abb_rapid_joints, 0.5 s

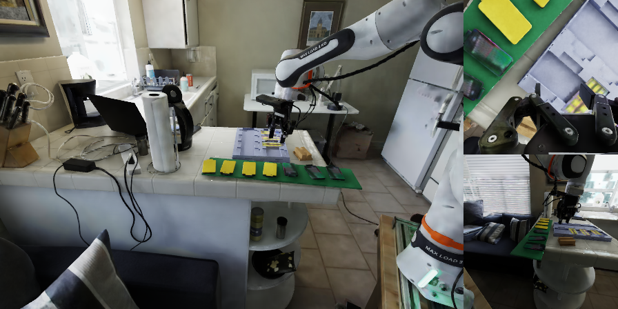R joints -2 10 -16 -112 13 120 86, 570 -149 82, 4 15 -99, 93 -36 -2, 64. Camera 225 698 460, 50 -74 -45, -83 -56 1
MoveAbsJ [-2.1,10.2,-16.4,-111.8,12.8,119.5,85.8], vmax, fine, tool0;
g_MoveTo 63.6;

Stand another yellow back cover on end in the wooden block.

MoveAbsJ [-8.1,18.0,-18.2,-103.3,25.9,119.9,89.0], vmax, fine, tool0;
g_MoveTo 63.4;
